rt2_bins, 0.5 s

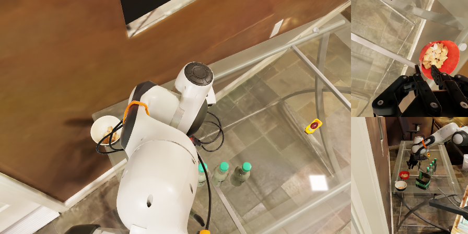R 694 -88 108, 14 17 -98, 48 85 22, 28. Camera 266 -104 958, 45 1 -89, 2 -100 -1

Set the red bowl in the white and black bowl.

0 129 126 126 130 129 130 173
